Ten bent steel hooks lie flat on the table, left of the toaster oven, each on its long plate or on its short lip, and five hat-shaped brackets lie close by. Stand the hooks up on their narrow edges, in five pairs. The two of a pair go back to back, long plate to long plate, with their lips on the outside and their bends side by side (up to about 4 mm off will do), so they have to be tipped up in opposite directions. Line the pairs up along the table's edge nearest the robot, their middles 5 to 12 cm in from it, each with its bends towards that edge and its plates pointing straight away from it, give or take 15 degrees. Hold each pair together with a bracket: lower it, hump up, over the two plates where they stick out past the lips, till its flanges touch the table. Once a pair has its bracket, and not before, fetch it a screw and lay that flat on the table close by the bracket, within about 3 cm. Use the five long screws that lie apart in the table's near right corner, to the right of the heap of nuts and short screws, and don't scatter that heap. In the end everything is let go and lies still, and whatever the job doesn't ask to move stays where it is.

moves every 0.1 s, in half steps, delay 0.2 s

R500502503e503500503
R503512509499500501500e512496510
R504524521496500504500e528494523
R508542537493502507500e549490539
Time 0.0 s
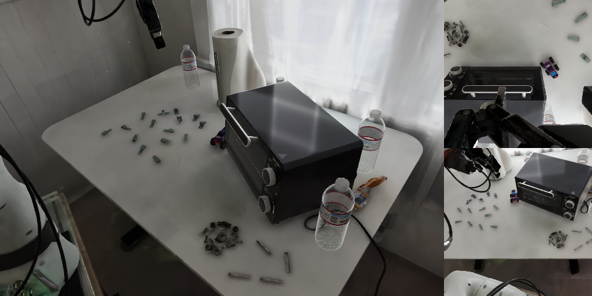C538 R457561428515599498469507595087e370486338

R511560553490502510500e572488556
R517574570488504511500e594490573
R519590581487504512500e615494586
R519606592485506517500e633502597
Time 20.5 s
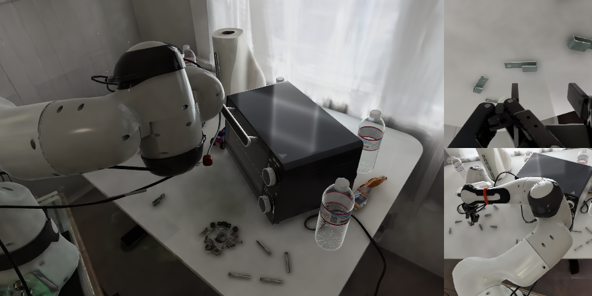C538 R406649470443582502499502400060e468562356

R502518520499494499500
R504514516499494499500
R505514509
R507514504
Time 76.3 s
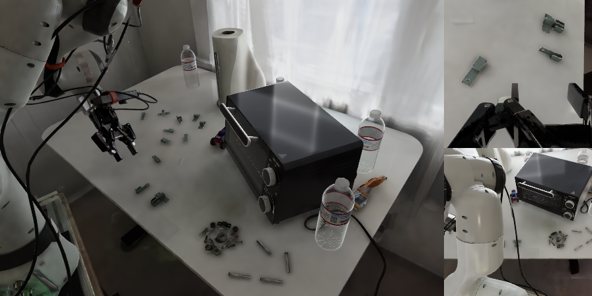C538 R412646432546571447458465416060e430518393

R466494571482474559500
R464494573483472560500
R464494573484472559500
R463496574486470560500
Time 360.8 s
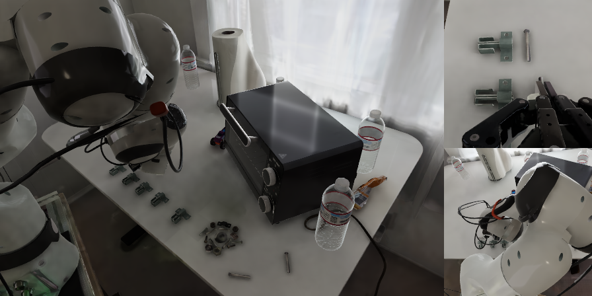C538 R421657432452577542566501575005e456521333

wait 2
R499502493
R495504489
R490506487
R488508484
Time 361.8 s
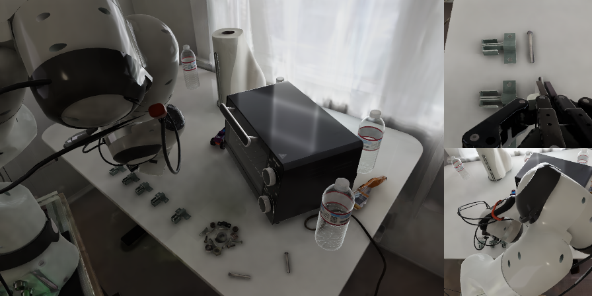C538 R420657431452577542567501575005e456521333

R500508492
R500508492
R500508492
R499508493
R499506496
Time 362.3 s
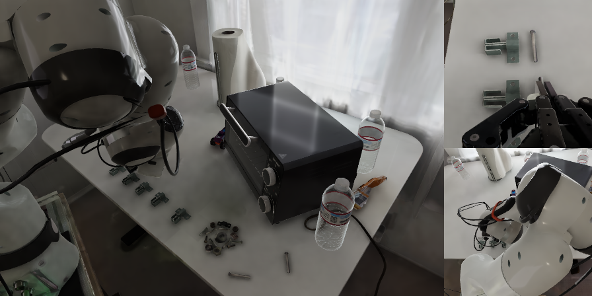C538 R419657430452577542567502574005e456521333

R499504499
hold
hold
hold
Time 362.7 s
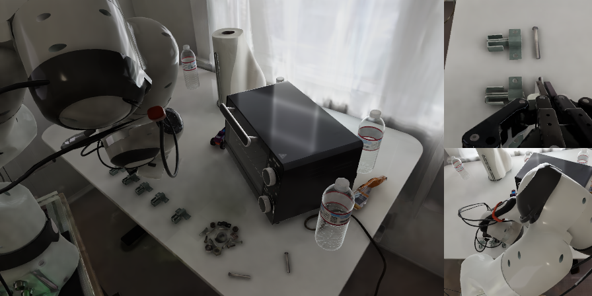C538 R419658429452577542567501575005e456521332

hold
R499500501500500500514
R499500501500500500508
R499500501500500500508
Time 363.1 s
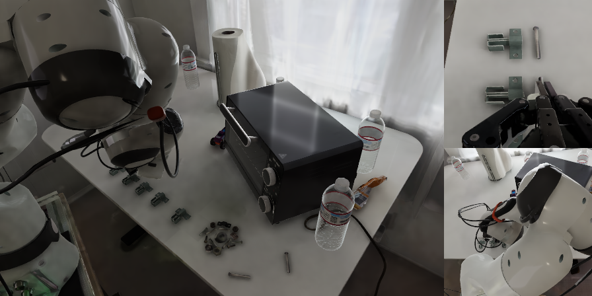C538 R419658429452577542566500575005e456521332

hold
hold
hold
hold
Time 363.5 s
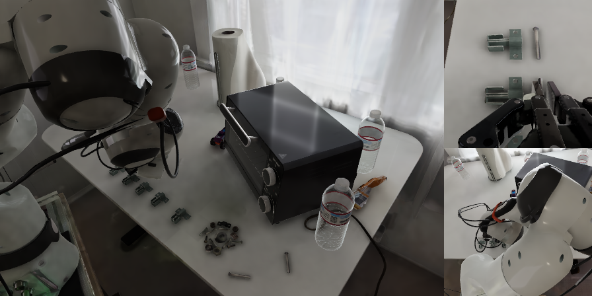C538 R419658429452577542566500575013e456521332

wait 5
R501498501
R501494501
R503486503
R504478504
R514464500
R524452494497504500500
R547450469494510500500
R561454442489514500500
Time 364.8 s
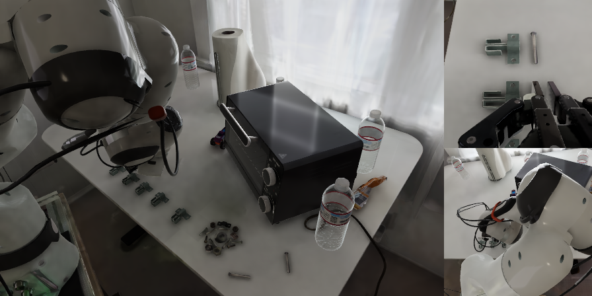C538 R420655431453577544566498575013e455520330

R560464432487514501500
R561472422484516501500
R561478420484516501500
R563480418484516501500
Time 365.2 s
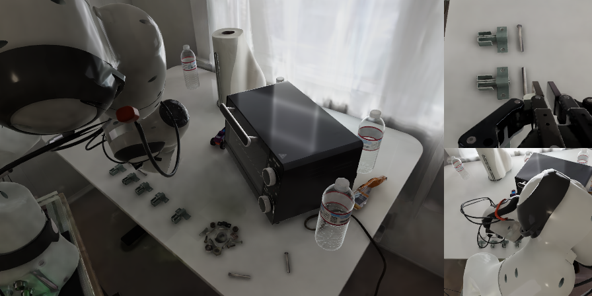C538 R428651426456577545570498571013e450516324

R563482415484516501500
R564484414484518501500
R562486414486518500500
R562486414486518500500
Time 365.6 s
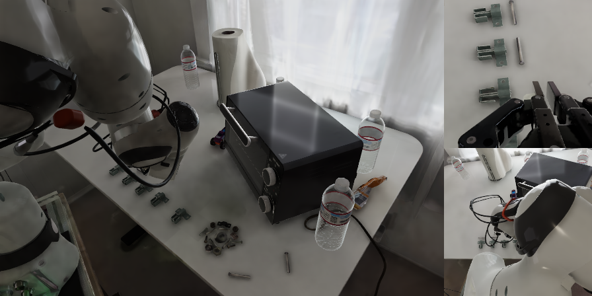C538 R440649415461580546576500565013e442511315

R560486412487516501500
R560488412487516501500
R560488412489516500500
R564488414489516500500
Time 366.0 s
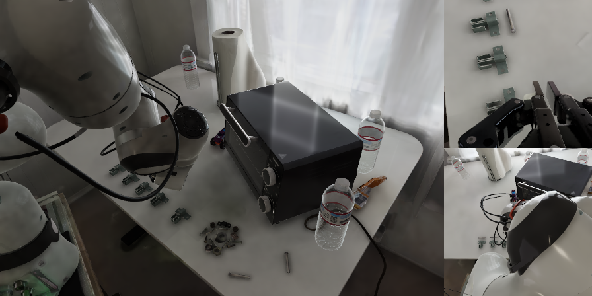C538 R448648406466582546582502557013e436507310

R566488415490514501500
R567488414492514500500
R567488414492514500500
R567488414493514501500
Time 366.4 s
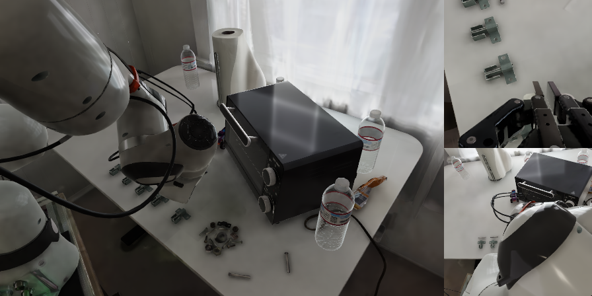C538 R457648394472584546587503549013e430505307

R564490414493514501500e465488484
R566492413493514501500
R566494413494514500500
R564496411496514501500
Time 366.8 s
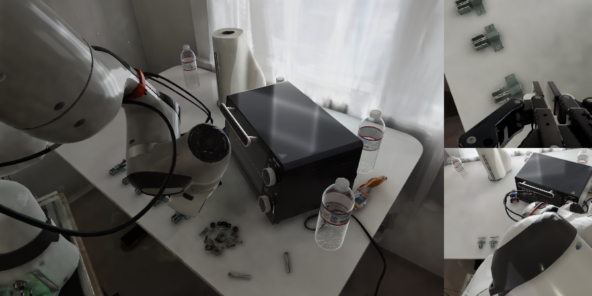C538 R467647383477586546591503541013e426503304

R564496411496514501500
R566496413496514501500
R569496415496514501500
R569496418496514501500
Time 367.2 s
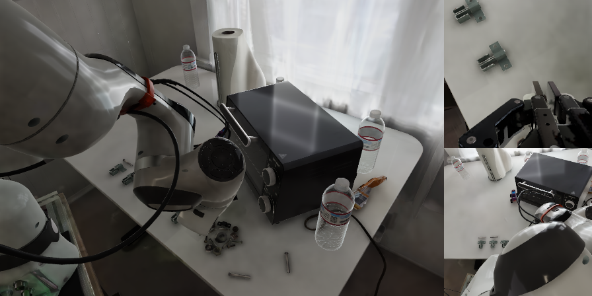C538 R477648372483587546595502532013e424504302

R568496421497514503500
R570498425499514501500
R574500430500514503500
R575502437501516501500
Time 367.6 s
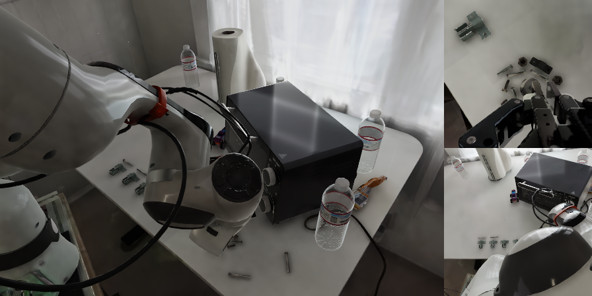C538 R489648359489589545598501521013e423505300

R581504445503516503500
R583506451503516503500
R587508453503516506500
R563504470503512506500
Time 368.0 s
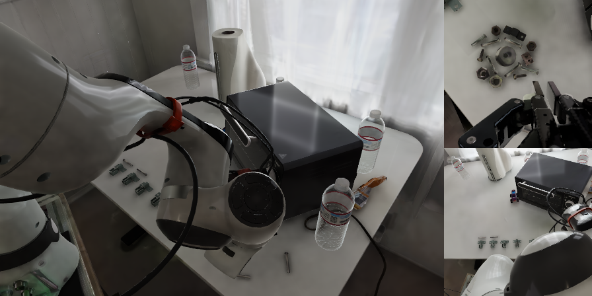C538 R498649350494589545599499514013e424507298

R561506475504514507500
R557508479504514507500
R559510477504514507500
R554510479504512507500
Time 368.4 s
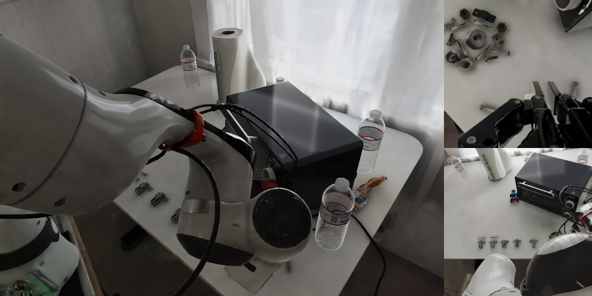C538 R510650344499589545600498507013e428511296

R547508483504510507500
R534506487503508509500
R527506491501506507500
R523506492501506507500
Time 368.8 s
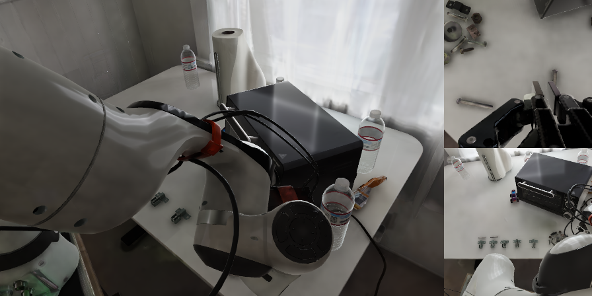C538 R517651341501589546600497502013e431514295

R520506492501506507500
R520506492501506507500
R519506491501506507500
R516506493503506509500
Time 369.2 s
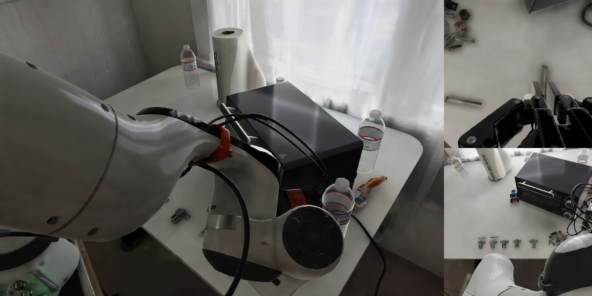C538 R519652340502589546600497501013e433516294

R510506496503504509500
R506504497503504509500
R501502499501502507500
R499500499501502507500
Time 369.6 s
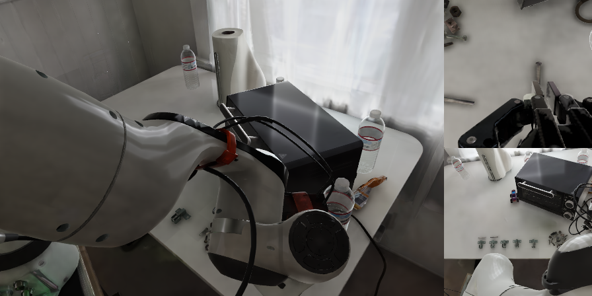C538 R522653339503589546600497500013e434518294

R499500499501502507500
R499500499501502507500
R501500499503502506500
hold
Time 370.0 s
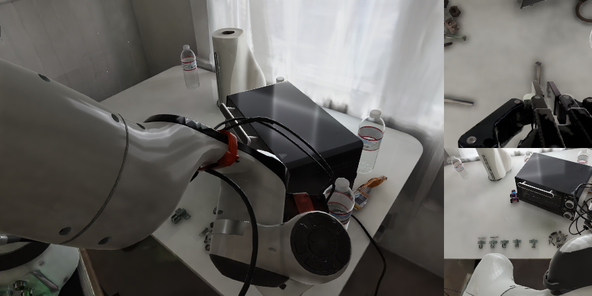C538 R521654339502589546600498499013e434518294

hold
hold
hold
hold
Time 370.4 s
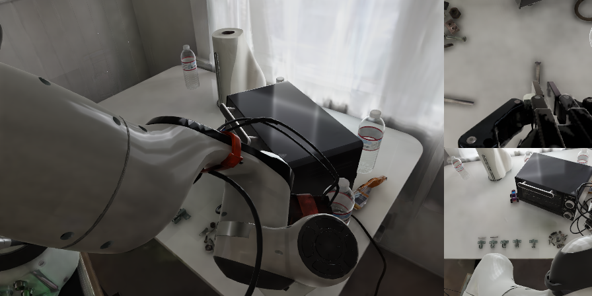C538 R522654339500588547600500498013e435519293

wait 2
R498506510500500500509
R498512518500502500509
R499516523499502499508
R501518524
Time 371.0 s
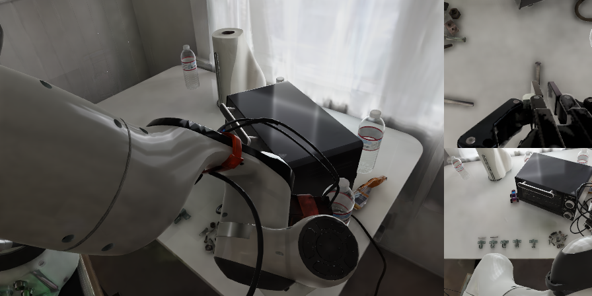C538 R522654339500588547600501498018e435519293

R502514517
R504514513
R504516510
R503518511499504496500
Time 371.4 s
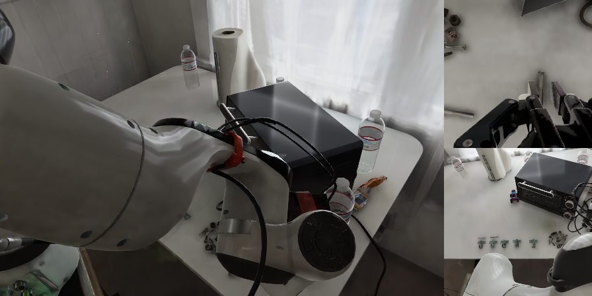C538 R521656343499588547600502499022e437520294

R504516510499504496500
R504514507
R504512504
R504508502
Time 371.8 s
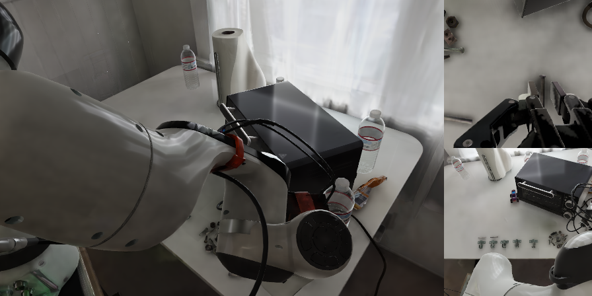C538 R521658344499588547600502499022e438521294

R504506499
R504504499
R506504500
R501504501
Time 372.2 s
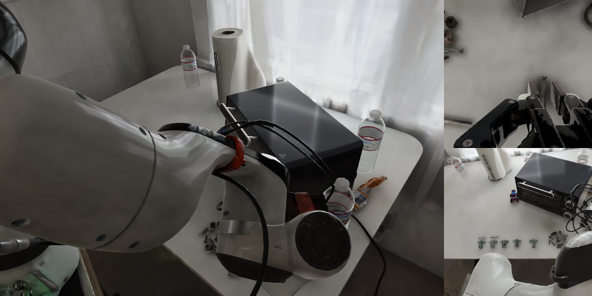C538 R521658344499588547600502498022e438522294

R497502503
R496502501
hold
hold
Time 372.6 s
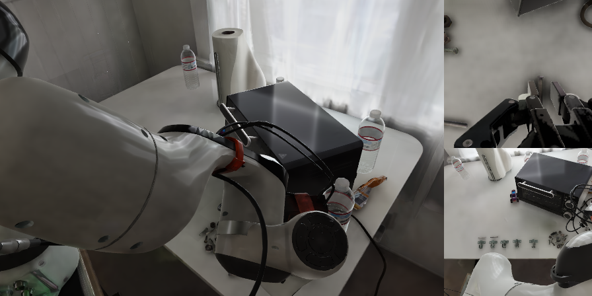C538 R522659344501588547600500497022e438522294

hold
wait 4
R496500498499500501478
R496500498499500501478
R497500500499500501480
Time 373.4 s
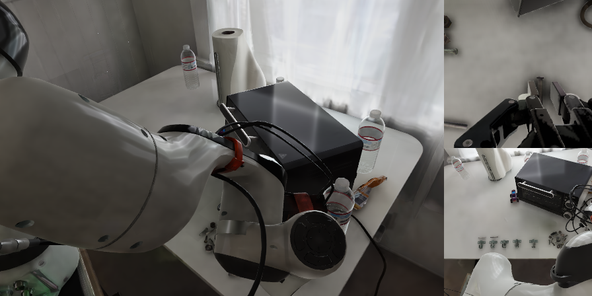C538 R522659345502588547600500497021e438522294

R499498499500500500489
R500498497500500500495
R500498497500500500495
R500498497500500500495
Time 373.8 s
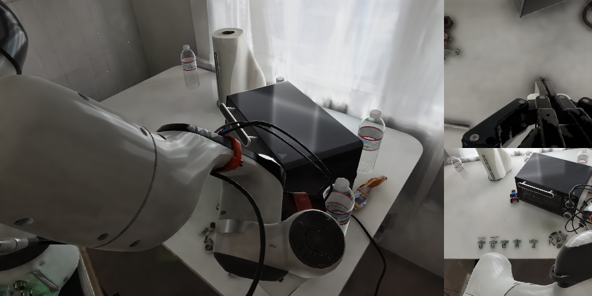C538 R522659344501589546600500497005e438521295

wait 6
R500492500
R500486500
R490468504
R480452508500496500495
R454442521500490500495
R430440531500486503495
R414444535500482503495
R404456541499480501495
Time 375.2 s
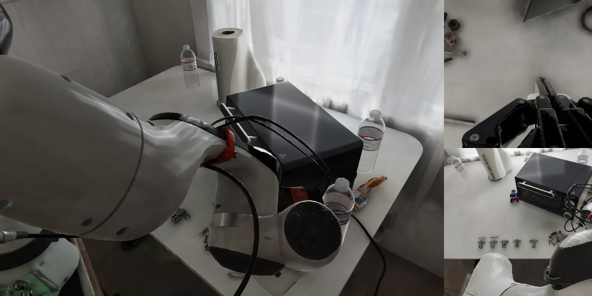C538 R520655345502589545600499499005e435518295

R403464546499478501495
R403472548497476500495
R431478538499480499495
R440478541499480496495
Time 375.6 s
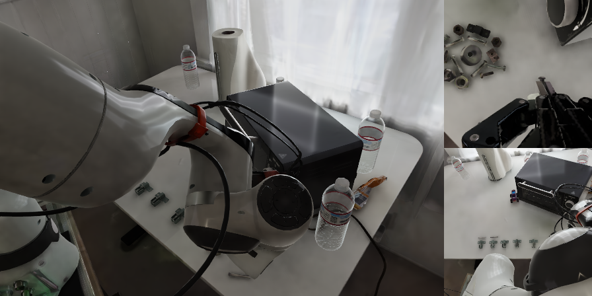C538 R507650351496590544600501507005e430511298

R442478547500480494495
R438478556500478494495
R435480565500476494495
R436480569500476494495
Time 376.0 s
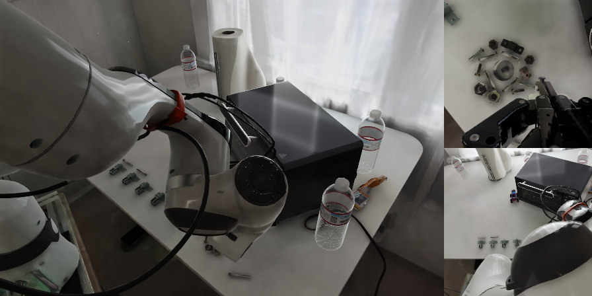C538 R496649358491590542599503516005e427506301

R439480572500476494495
R443482574500476494495
R447484575502476493495
R450484575502476493495
